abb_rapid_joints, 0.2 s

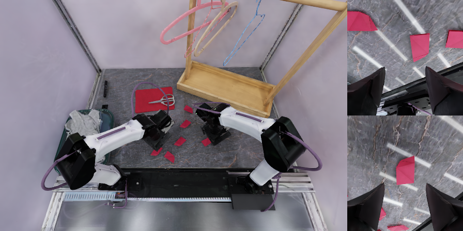R joints 38 98 63 -58 15 99, 226 -132 53, 12 -22 -97, -86 -51 1, 64. L joints -43 82 51 -49 -7 -3, 182 160 75, 20 -3 -98, -62 -78 -11, 61. Camera -99 27 857, 49 4 -87, 3 -100 -3
T_ROB_R: MoveAbsJ [38.1,97.9,62.7,-57.9,14.8,98.8], vmax, fine, tool0;
T_ROB_R: g_MoveTo 63.7;
T_ROB_L: MoveAbsJ [-43.1,82.0,51.4,-49.5,-7.3,-3.4], vmax, fine, tool0;
T_ROB_L: g_MoveTo 61.3;

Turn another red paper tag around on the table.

T_ROB_R: g_MoveTo 64.4;
T_ROB_L: MoveAbsJ [-44.3,81.6,45.6,-40.2,-3.8,-15.3], vmax, fine, tool0;
T_ROB_L: g_MoveTo 62.3;
